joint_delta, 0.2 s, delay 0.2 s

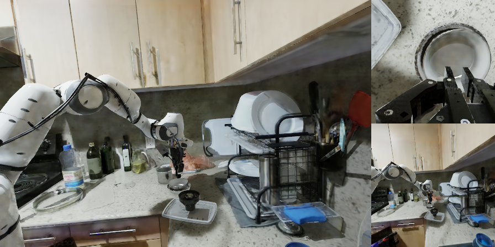R joints 3 33 4 -95 2 130 26, 688 90 91, 4 8 -100, 37 92 9, 17. Camera 83 -651 481, 68 73 -11, 72 -69 -7

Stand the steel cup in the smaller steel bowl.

R559518502583460416540511
